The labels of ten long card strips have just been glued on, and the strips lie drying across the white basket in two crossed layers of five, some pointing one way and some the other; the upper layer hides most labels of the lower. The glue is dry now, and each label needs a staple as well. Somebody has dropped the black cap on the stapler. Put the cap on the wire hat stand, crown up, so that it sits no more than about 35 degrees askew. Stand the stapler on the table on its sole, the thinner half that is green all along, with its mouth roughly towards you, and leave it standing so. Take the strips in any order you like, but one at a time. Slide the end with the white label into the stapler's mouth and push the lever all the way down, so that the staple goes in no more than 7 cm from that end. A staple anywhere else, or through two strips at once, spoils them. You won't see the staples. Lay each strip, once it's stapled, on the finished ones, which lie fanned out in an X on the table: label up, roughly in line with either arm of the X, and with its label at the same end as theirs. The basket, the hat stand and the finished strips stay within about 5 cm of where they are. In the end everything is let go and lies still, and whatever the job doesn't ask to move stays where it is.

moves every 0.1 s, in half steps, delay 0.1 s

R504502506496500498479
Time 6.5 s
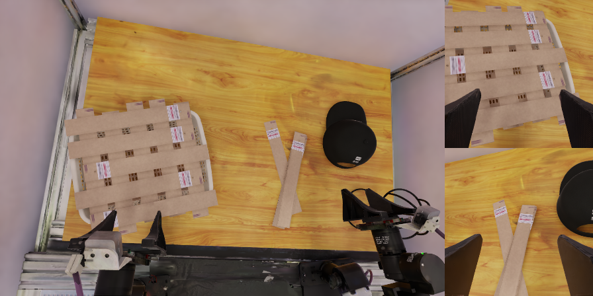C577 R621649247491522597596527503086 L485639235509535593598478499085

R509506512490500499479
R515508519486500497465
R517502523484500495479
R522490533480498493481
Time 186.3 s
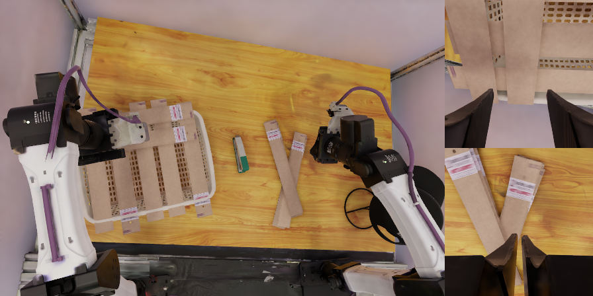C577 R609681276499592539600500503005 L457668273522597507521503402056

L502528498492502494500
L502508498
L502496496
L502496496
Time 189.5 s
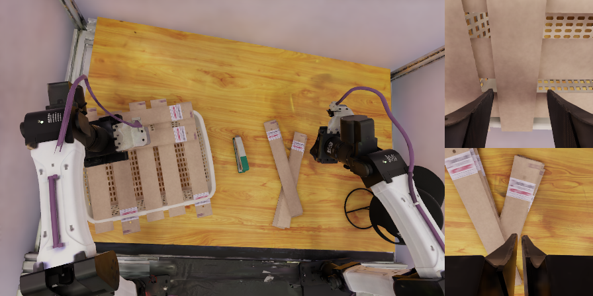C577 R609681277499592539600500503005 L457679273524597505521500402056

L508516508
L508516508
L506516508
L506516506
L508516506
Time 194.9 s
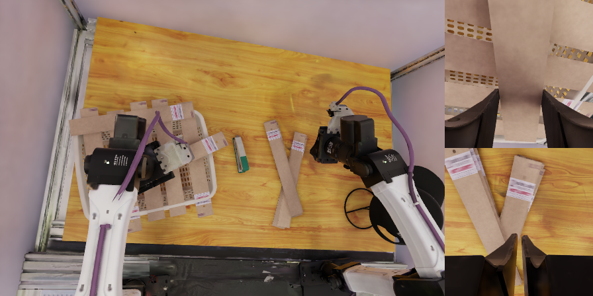C577 R609681277499592539600500503005 L484673254523597504545493411043

L557482455510462507490
L550482465510470505490
L548478467510468505490
L550480467510464505490
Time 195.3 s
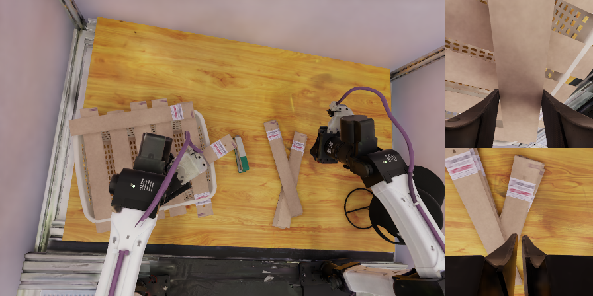C577 R609681277499592539600500503005 L494673246520598507555494417043

L560484456510460505490
L550484463510468505490
L548480467512464503490
L548482469512462503490
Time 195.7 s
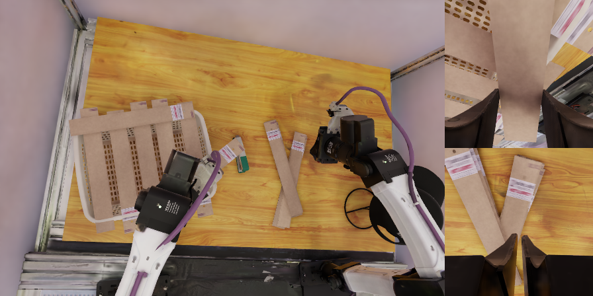C577 R609681277499592539600500503005 L503672238518598508565495424043

L560486458512458505490
L550484467512468503490
L550482469512464503490
L550482469512460501490
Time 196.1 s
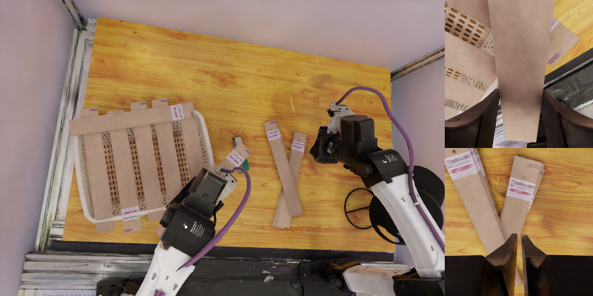C577 R609681277499592539600500503005 L512672231514598510573496432043

L560484460512458503490
L550486467512466501490
L548486467512464501490
L548488469512460501490
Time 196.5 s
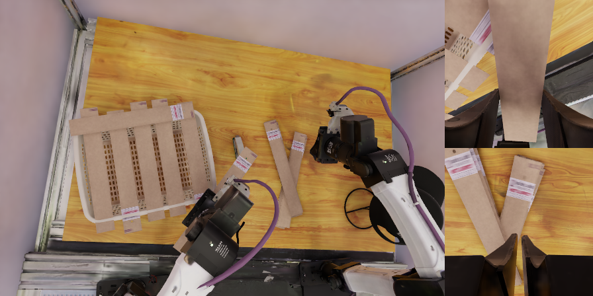C577 R609681277499592539600500503005 L522672224512599511581497441043

L560488460512458501490
L550488467512466501490
R486502493498498500500 L550492471512462501490
R473504488 L553496475512460503490
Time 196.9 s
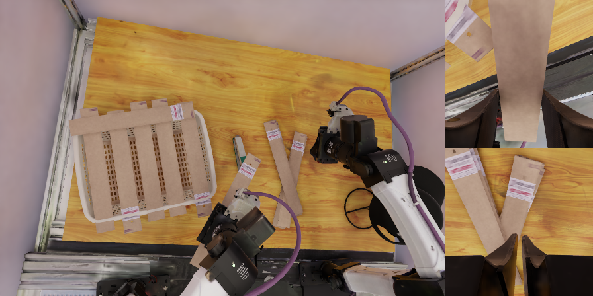C577 R609681277499592539600500503005 L530672215509599514588498452043

R461506482496496500500 L566500468512458503490
R465506482 L559494476512466501490
R455510477494496500500 L557500479512464499490
R448514471492496498500 L555506479512460499490
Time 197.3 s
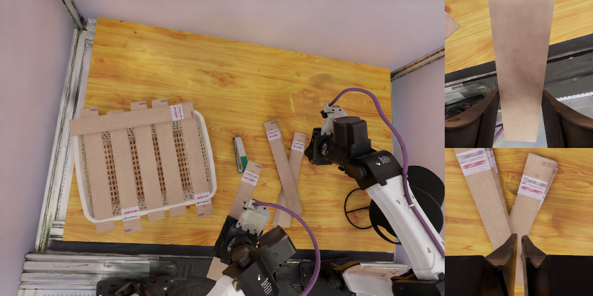C577 R604681275497592539600501506005 L539675208505599514593501464043

R434518464490494499500 L562514472514458499490
R446516467492496496500 L555510479514468499490
R446514467492498496500 L557516481514468497490
R446512469492500496500 L561520486516466493490
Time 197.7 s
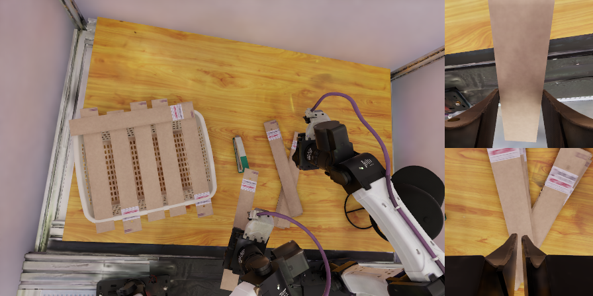C577 R592683270494593535599502512005 L546680200499599514597504478043

R436512466492498496500 L571530482516464493490
R446510471494498496500 L563522486516470493490
R444508469494498496500 L565526486515470491490
R442508471494500496500 L567528488515468491490
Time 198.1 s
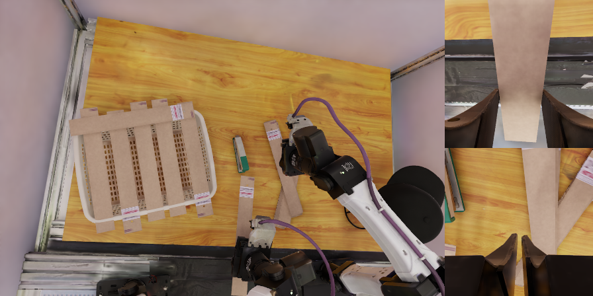C577 R582686266493595532599502517005 L552687194495599513599507490043

R430508468492498496500 L575536482517466491490
R446508471494498496500 L563526488515474491490
R452508469494498496500 L552524499515478491490
R462506472494500494500 L543514509515482489490
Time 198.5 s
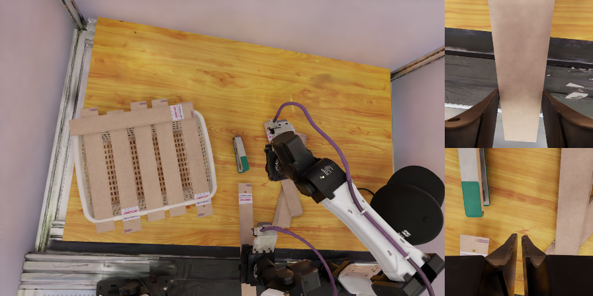C577 R572687262492595529598502520005 L558694189493599514600507500043

R461506476494500496500 L539514512515484491490
R461508478494500494500 L535518512516488493490
R469508478494500494500 L531516510514490495490
R477504481496502494500 L525514513514494493490
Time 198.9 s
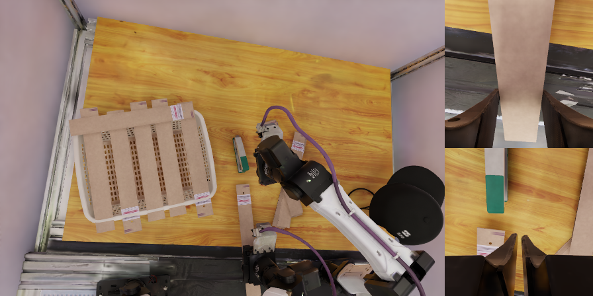C577 R565688260491596527597503522005 L562698188493599514600506507043

R485502485 L521512517514494493490
R489500487498502496500 L517512519514496495490
R489502487 L509516517514498497490
R489502489498500496500 L503520518512498501490
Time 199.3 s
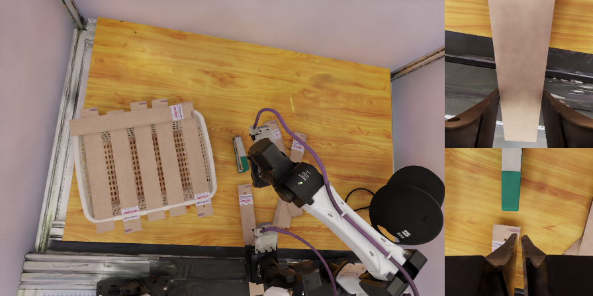C577 R562689258491596526597503523005 L564700189496599515600503509043

R487502489 L501522518512498501490
R489502489 L501516518512498501490
R496500492 L501512518512498501490
R502500492498502494500 L499506516512498501490
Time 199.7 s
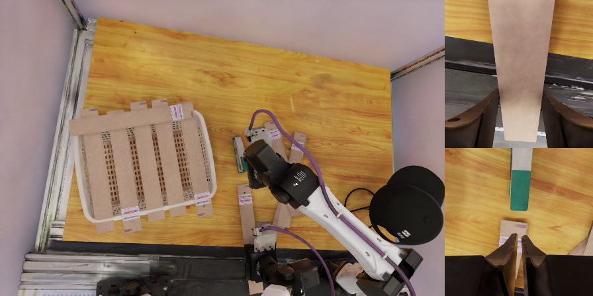C577 R559689257491596525597503524005 L565702189496599515600503509043

R504500496498502494500 L499504516512498501490
R504500496498502494500 L499502516512498501490
R506500494 L497502516512498501490
R506500494 L497502514512498501490
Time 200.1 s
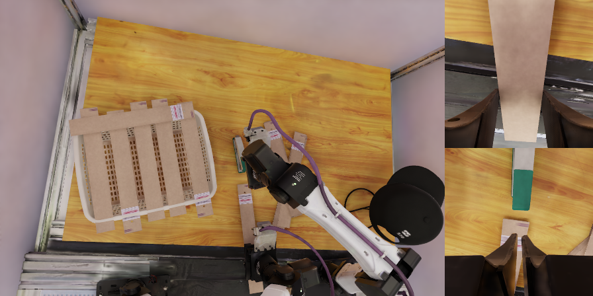C577 R559689257492597525597502524005 L565703189496599516600503509043

R504500496 L499502510508498502490
L500500506
hold
hold
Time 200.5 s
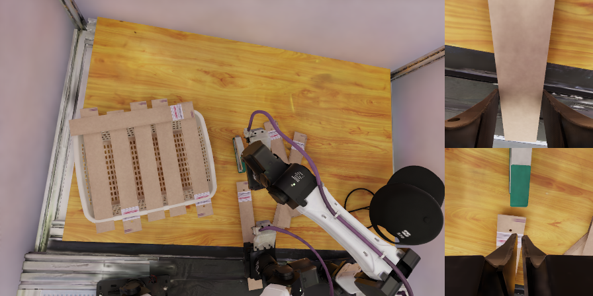C577 R560689256493597524597501523005 L564703191495598520599503511043

hold
L502498496
L502498498
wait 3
R495502518 L503498514
R492502535 L504496530
R494502532 L504496528
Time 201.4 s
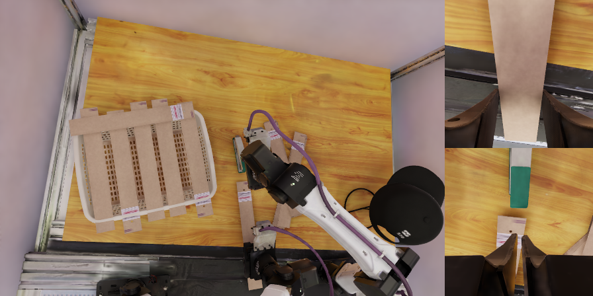C577 R559689257493597524597501523005 L564703191494598520599504511043

R498506530 L506496532
R506504530 L508494532
R504502534 L510494529
R506502528 L512494525
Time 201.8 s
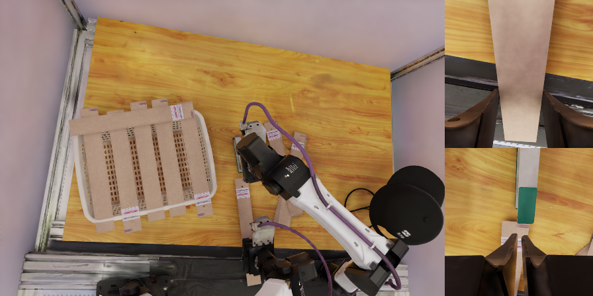C577 R556690263493596525597501522005 L563704194493598520599505511043

R509504519 L511496523500504494490
R509502515 L513496521500504494490
R505500518 L513496521500502494490
R505502520 L509498521
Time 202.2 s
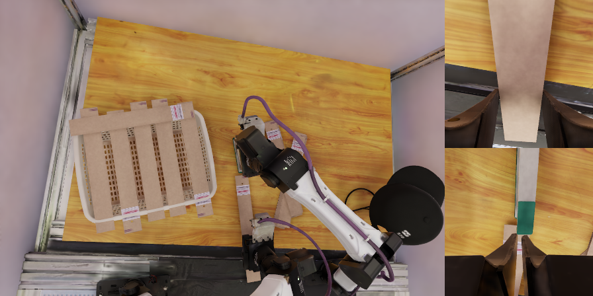C577 R556690265493597525597501522005 L564704196493598520599504511043

R507502520 L507500522
R509504515 L509498519
R511504509 L509498515
R510502503 L509496512
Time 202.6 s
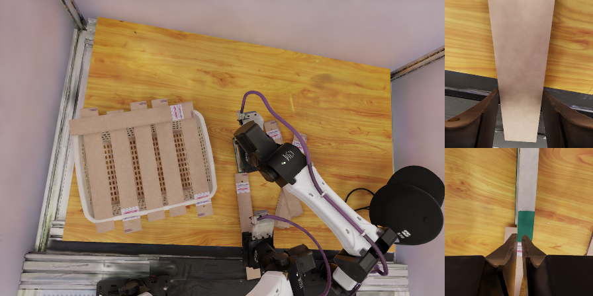C577 R555690268494597525597501522005 L564705198494598520599504511043

R508500502 L509496510
R506500502 L509494510
R506500502 L509494510
L508494508
